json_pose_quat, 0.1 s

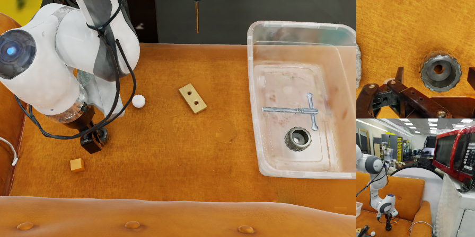R 474 -105 36, -12 6 -99, 94 34 -9, 87. Camera 769 104 675, -45 0 -89, 0 100 0
{"arm": {"position": [0.474, -0.105, 0.036], "rotation": [0.065, -0.575, -0.815, 0.010], "gripper": 0.087}}

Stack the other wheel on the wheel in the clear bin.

{"arm": {"position": [0.482, -0.106, 0.013], "rotation": [0.056, -0.577, -0.815, 0.000]}}
